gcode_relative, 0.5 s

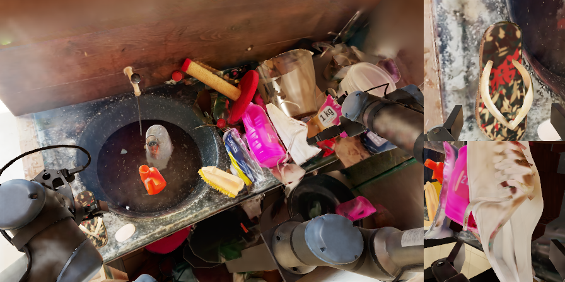R 270 -486 114, 15 62 -77, 14 -78 -60, 88. L 306 241 59, 7 -11 -99, -1 -99 11, 88. Camera 101 120 794, 36 -36 -86, -42 -89 20

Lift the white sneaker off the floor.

T1 G91 G1 X3.4 Y15.3 Z-18.1
T2 G91 G1 X0.0 Y0.0 Z0.0 A0.0 B0.0 C0.0 S87.5
